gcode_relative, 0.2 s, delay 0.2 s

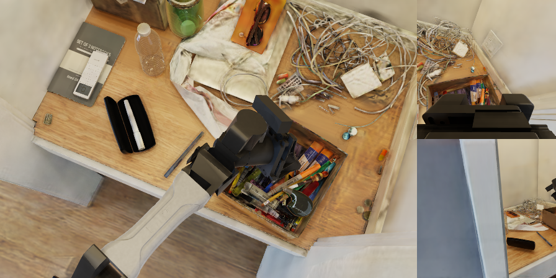R 592 -270 159, 55 -71 -45, -48 -70 53, 22. Camera 360 -186 1007, 23 11 -97, 45 -89 0

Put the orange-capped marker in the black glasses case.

G91 G1 X-0.3 Y-2.0 Z-1.6 A-0.2 B0.0 C-0.4 S23.4
